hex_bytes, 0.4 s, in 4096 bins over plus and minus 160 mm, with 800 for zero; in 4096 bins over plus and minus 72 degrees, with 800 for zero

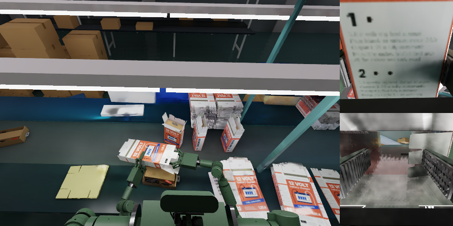R -7 989 523, -92 25 30, -32 -4 -95, 69. L -161 1030 551, 29 5 95, -23 -97 12, 68. Camera 1292, 1 72 69, 100 -1 0

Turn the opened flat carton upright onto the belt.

8317A376F8008008002A47FB7C4805800800800555
